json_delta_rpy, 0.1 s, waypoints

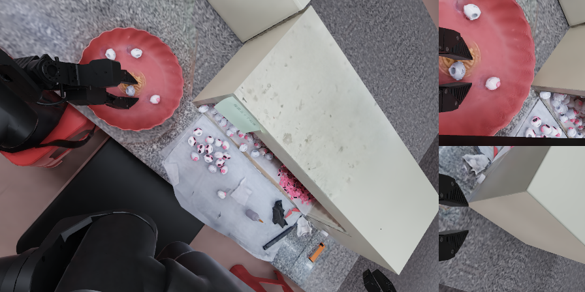R 278 -559 186, 51 25 -82, 50 -86 5, 35. L 223 349 26, 46 -48 -75, -72 -69 0, 35. Camera 132 344 767, 18 -34 -92, 62 -69 38

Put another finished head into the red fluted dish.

{"right": {"position": {"x": -0.1, "y": 0.2, "z": 0.3}, "rotation": {"roll": 0.1, "pitch": -0.2, "yaw": 0.0}, "grip": 0.32}, "left": {"position": {"x": -3.1, "y": 3.9, "z": 17.8}, "rotation": {"roll": 0.3, "pitch": 0.1, "yaw": 0.3}}}
